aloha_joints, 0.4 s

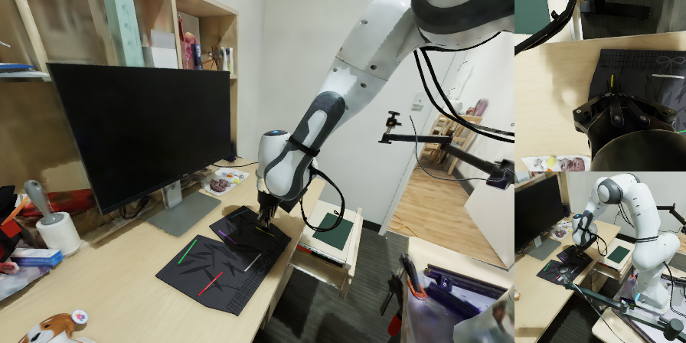R joints -18 37 7 -123 -12 160 -3, 544 -94 27, 0 0 -100, -5 100 0, 1. Camera 277 390 526, 49 -75 -45, -82 -57 6
[-0.317, 0.644, 0.124, -2.146, -0.210, 2.792, -0.048, 0.01]

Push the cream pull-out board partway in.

[-0.342, 0.580, 0.138, -2.189, -0.201, 2.769, -0.069, 0.24]
